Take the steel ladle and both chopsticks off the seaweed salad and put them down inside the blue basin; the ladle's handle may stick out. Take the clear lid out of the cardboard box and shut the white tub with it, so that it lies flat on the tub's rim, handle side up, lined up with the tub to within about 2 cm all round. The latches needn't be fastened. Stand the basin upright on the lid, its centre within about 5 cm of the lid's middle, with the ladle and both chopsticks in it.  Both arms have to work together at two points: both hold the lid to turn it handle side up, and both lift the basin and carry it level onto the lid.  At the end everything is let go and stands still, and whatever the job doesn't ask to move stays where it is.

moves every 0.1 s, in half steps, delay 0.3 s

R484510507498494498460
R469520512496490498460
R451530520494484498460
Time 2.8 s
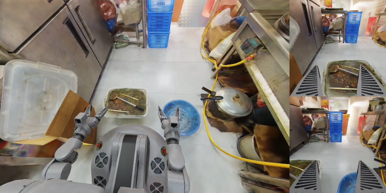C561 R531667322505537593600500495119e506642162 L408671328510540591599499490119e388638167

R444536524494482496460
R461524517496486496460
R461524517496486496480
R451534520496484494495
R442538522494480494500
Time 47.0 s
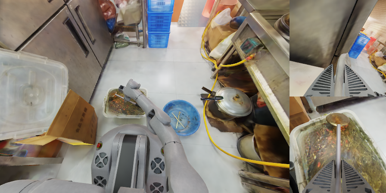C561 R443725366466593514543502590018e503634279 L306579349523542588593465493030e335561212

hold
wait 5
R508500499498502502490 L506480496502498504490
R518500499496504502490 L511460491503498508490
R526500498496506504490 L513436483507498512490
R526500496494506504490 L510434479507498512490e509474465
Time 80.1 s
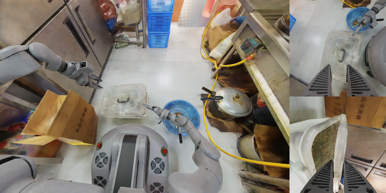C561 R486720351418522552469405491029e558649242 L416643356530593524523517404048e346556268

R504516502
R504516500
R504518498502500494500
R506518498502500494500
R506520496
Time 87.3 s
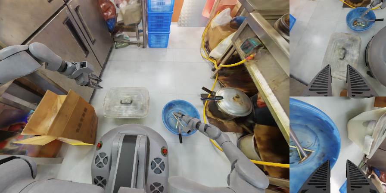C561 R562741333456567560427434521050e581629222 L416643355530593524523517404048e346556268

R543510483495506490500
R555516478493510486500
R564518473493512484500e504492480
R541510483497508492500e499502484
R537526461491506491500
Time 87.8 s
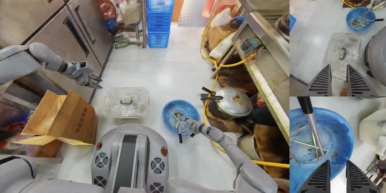C561 R575746327468576557422445529050e583625219 L416643355530593524523517404048e346556268

R555524464491508485500
R564516471493510482500
R541510481495508490500
R539510479495508490500
R554514472495510484500
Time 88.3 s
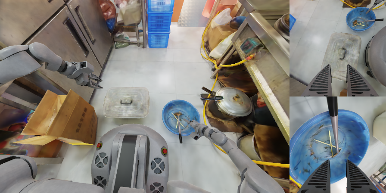C561 R589750320482582554418457538050e584623215 L416643355530593524523517404048e346556268

R562516467493512482500e499498480
R538510477495508490500e497506484
R527526456491508491500
R537522461491510487500
R535508479495510488500
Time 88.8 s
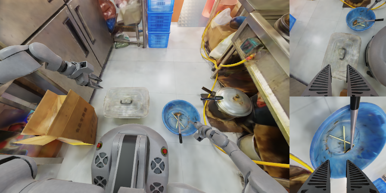C561 R602752316497586552416470546050e585621213 L416643355530593524523517404048e346556268

R529506486497508490500
R523504488499506492500
R517504491500506494500e493512486
R515506491498508494500e491518485
R506522467494506494500
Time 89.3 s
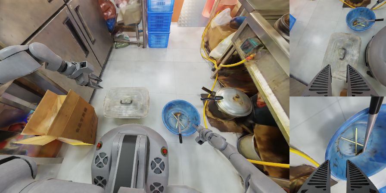C561 R610756308509588546417481552050e585621210 L416643355530593524523517404048e346556268

R504516478496504496500
R508506493500504496500
R510504497500504494500
R506502498
R502502500500506494500e487522485
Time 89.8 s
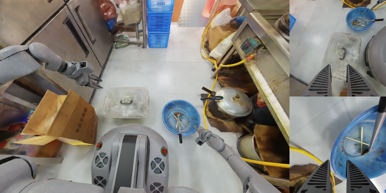C561 R613757306516588544419486557050e584623208 L416643355530593524523517404048e346556268

R504504500501510490500e483530481
R488522477498506498500
R493508490
hold
hold
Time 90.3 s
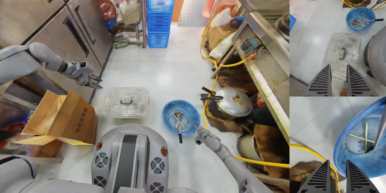C561 R615758306524587543421492561050e582626206 L416643355530593524523517404048e346556268

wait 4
R502512506
R505524512
R503536518
R504536524
R501524520
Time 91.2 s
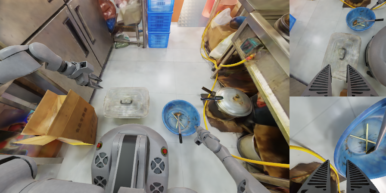C561 R615759305524587543421491561050e581628206 L416643355530593524523517404048e346556268

R501518516
R501520512
R501520512
R501516510
R498508506
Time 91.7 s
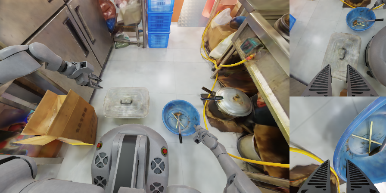C561 R617766309524587543421491561050e576636211 L416643355530593524523517404048e346556268

R496508504
R498512502
R498512504
R500512506
R500512504
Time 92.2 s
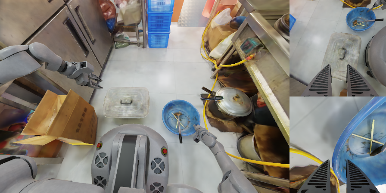C561 R618769311524587543422491561050e574640213 L416643355530593524523517404048e346556268

R498508502498500500460
R496504500498498500460
R498502498498498498471
R500502496498498498476
R500502496498498498476
